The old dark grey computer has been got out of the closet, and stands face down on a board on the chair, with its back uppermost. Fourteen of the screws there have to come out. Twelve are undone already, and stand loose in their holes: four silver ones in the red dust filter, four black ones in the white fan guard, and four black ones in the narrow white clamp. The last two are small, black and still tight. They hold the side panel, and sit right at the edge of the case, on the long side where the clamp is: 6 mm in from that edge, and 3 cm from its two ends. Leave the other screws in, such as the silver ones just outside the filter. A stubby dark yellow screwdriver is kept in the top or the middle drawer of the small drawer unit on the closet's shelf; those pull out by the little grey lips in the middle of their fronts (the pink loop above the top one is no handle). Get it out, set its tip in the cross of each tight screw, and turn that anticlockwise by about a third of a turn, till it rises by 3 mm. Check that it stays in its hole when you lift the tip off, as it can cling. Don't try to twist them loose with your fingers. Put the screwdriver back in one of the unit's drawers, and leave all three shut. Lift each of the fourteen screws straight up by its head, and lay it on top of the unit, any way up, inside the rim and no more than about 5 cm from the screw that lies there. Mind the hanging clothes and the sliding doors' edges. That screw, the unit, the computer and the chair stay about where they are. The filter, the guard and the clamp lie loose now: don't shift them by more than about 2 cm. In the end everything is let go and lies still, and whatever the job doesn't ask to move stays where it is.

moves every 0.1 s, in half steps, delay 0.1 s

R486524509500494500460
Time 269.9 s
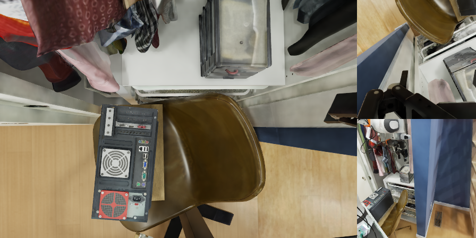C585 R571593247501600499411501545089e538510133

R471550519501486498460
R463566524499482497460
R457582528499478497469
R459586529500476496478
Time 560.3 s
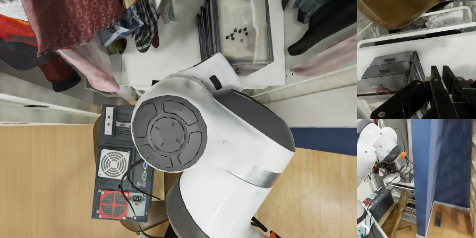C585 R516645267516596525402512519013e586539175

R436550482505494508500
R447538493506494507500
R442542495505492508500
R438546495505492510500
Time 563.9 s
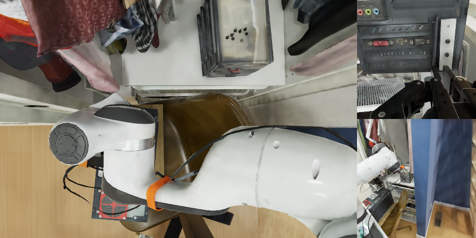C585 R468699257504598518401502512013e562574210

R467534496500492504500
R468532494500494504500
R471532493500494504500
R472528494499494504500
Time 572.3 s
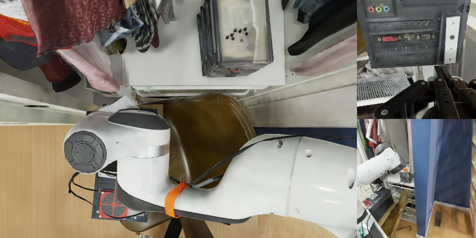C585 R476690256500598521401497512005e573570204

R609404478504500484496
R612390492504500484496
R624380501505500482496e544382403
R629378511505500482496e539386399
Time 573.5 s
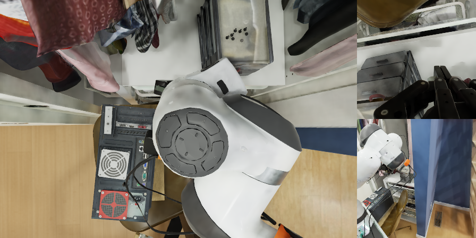C585 R521645273511595530402505518005e593545173

R587432559501502487496
R578442554501502487496
R555458534500502489496
R557468537500502489496
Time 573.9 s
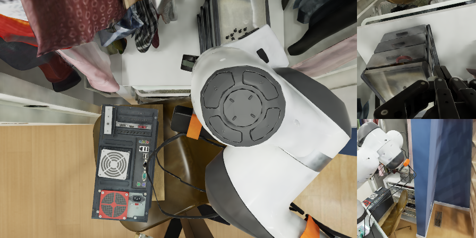C585 R532637283514593533402508520005e594544171

R564476540500502489496
R579478552498502489496
R566484540497500490496
R564498540497500490496
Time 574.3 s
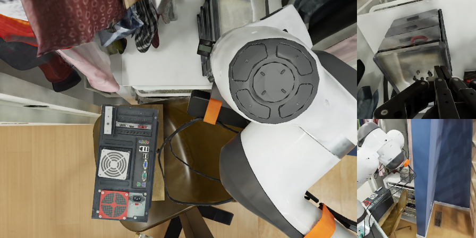C585 R540634289517593534403510522005e594544171

R555510536498500493496
R551518535498500493496
R544518536500498494496
R534514534502498494496
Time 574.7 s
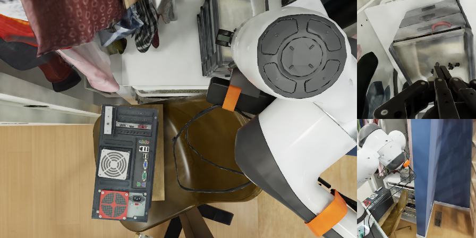C585 R548637293520593532404512524005e594545172

R525514529
R519514524
R516514521
R514512520
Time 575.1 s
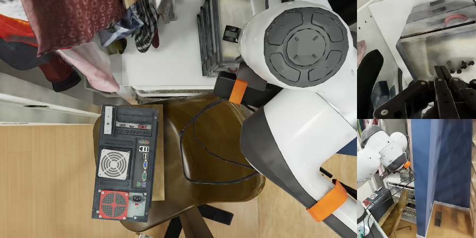C585 R552639295521592532404513524005e595547173

R514512520
R514512520
R512510520
R508506518
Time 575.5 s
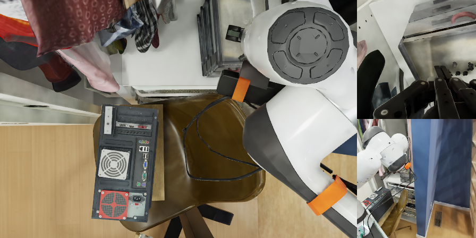C585 R553641296521592532404513524005e595548174

R505502515
R503500514
R504498512
R502498511
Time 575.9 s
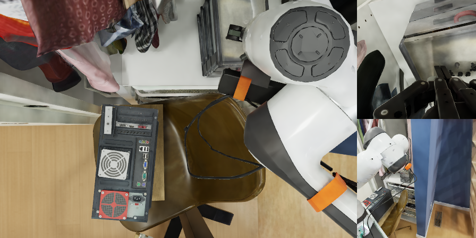C585 R554642296521592532404513524005e595548174

R502498511
R503498510
R504498506
R506496502
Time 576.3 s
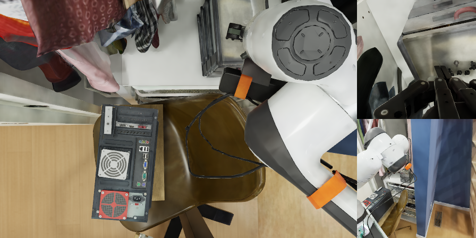C585 R553642298520592534403512522005e595549175

R504496500
R503496497
R503496497
R501498496
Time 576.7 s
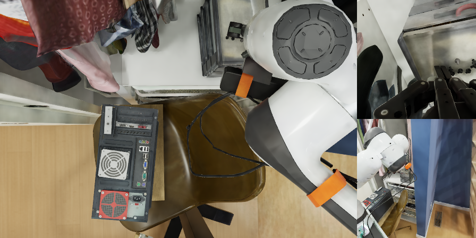C585 R554642298520592534403513522005e595548175

R500500496
R500502496
R498502495
R498504495
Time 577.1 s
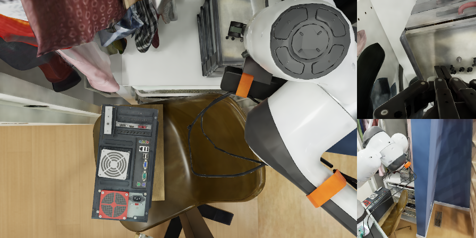C585 R554641298521592534404514522005e594547175

R498502495
R496502494
R496502494
R498502495
R497502497
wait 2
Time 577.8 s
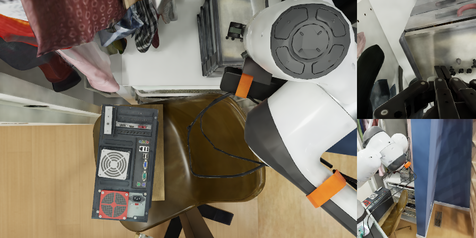C585 R554642298521592534404514522005e594547175

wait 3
R501498498500500500514
R501498498500500500509
R501498498500500500507
hold
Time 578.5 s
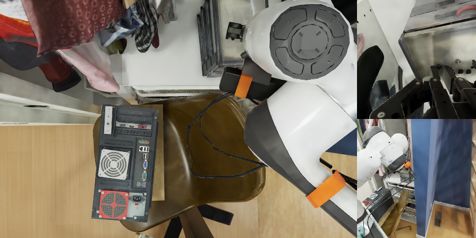C585 R554642298521592534404514522013e594547175

hold
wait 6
R473474486497498501500
R449450470
R434448453495498502500
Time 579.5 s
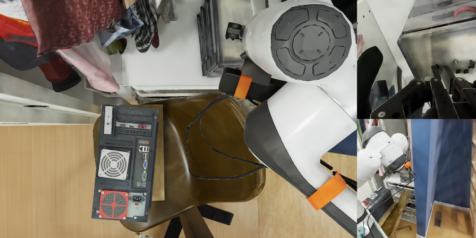C585 R550639297518592534403511522013e594546174

R434458438492498499500
R440472432491498496500
R443492431491500496500
R445506432493500497500
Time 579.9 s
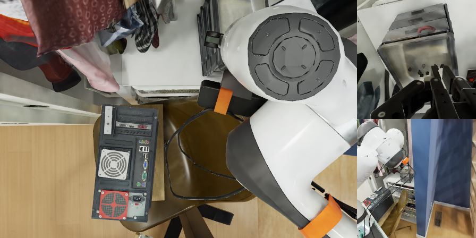C585 R538634288515594531402509519013e592542171

R447514432492500499500
R469510454494500498500
R469514458494500498500
R466518459496500499500
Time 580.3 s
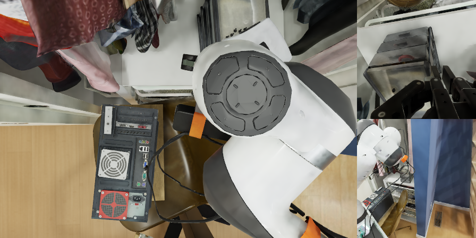C585 R529638279514595528402509518013e591540170

R454526452496500500500
R464516467
R458520471497500501500
R452524473497498501500
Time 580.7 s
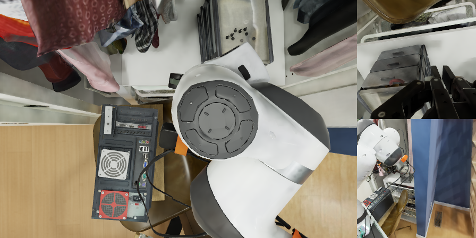C585 R524643270513596524402509517013e591540171

R441534471497498503500
R453526484
R450534485
R446540486500496504500
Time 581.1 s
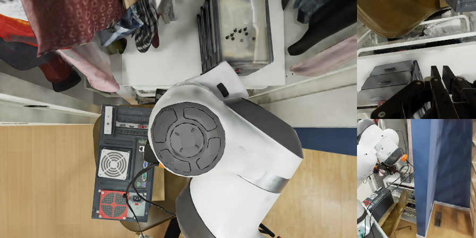C585 R517648264513597521402509517013e589541173

R436550482500496504500
R449536493500496504500
R446540496502496505500
R441544497502494505500
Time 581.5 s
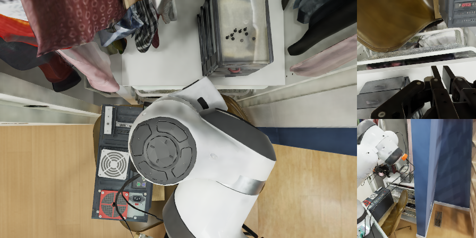C585 R511655258512598518402509517013e587542177

R431554491502494507500
R441542497502494507500
R435548496502494507500
R431552497501494509500
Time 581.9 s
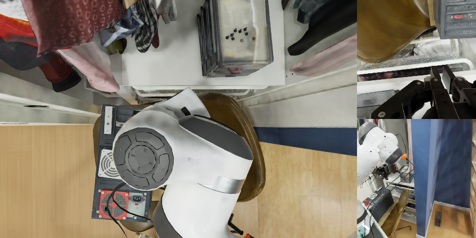C585 R505662253511598516402508516013e585544181

R421564493499494508500
R434550500499494508500
R428552502499494508500
R424556507501494509500
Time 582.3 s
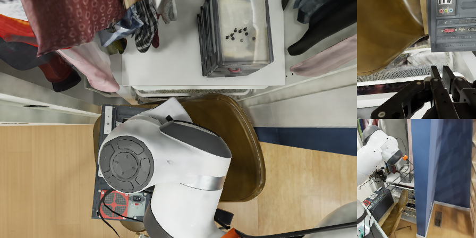C585 R498669249509599514401507514013e582547187

R415566508499494508500
R427554511499494508500
R420558512499494508500
R416562513499494508500
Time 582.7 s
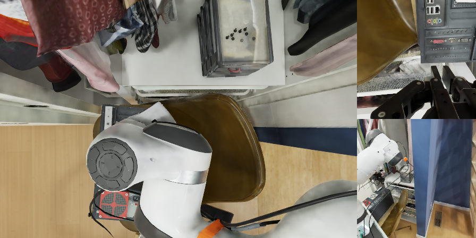C585 R491676247507599512401506513013e579552193

R408572512498494510500
R421560510499494508500
R416564513497494507500
R411568515497494507500
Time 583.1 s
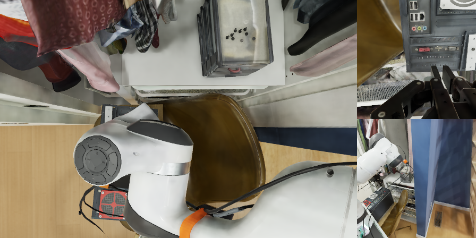C585 R483683246505599510401504512013e574559199

R403576518497494507500
R417564515497494507500
R416564517498494506500
R422560519500496504500
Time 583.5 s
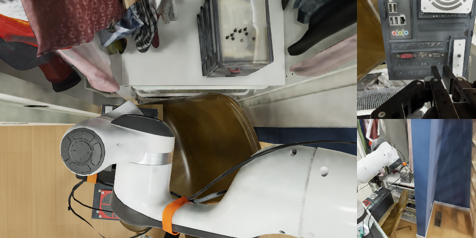C585 R474689247502600508401502511013e569565204

R426560521
R430558516
R440552511
R455552511
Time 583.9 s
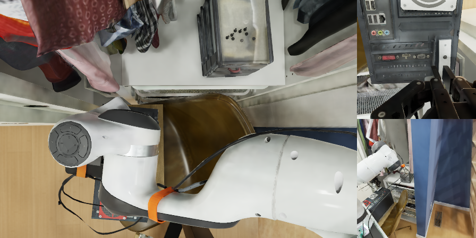C585 R467693249501600509401500511013e565570208

R468552511
R477552510
R479552509e487558517
R477546504e488552515
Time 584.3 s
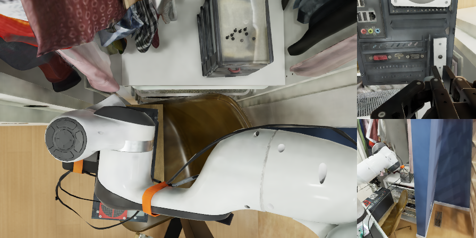C585 R466696251501600509401500512013e563573209

R477548500498494499500
R478550496498494499500
R480550497498494499500
R480546497501492498500
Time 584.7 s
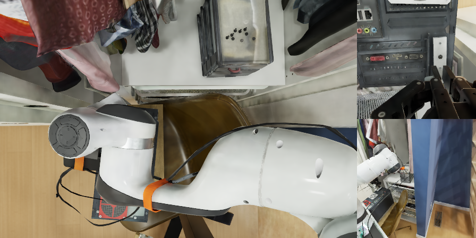C585 R466698252500600508401499513013e563575210

R478540496501492498500
R478536496501492498500
R478534496501492498500
R478532496501492498500
